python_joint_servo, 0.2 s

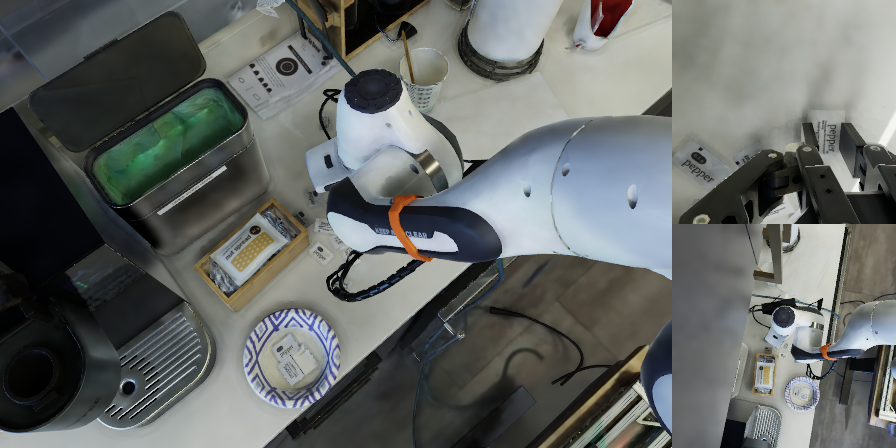R joints -19 25 17 -117 -11 141 -109, 594 -27 13, 0 0 -100, -92 -40 0, 24. Camera 335 209 837, 30 -20 -93, -59 -80 -2
arm.servo_j([-0.331, 0.434, 0.292, -2.044, -0.194, 2.460, -1.907])
arm.gripper.move(0.024)

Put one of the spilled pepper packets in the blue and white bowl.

arm.servo_j([-0.331, 0.435, 0.292, -2.042, -0.194, 2.458, -1.908])
arm.gripper.move(0.000)
